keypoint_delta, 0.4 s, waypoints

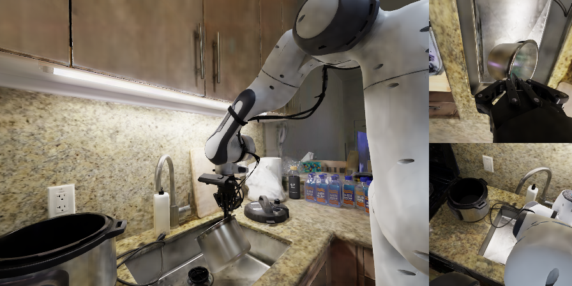R 45 282 690, 2 100 0, -72 1 69, 7. Camera 541, 0 -1 100, 100 3 0

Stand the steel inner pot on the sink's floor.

R514534525489501503499501494
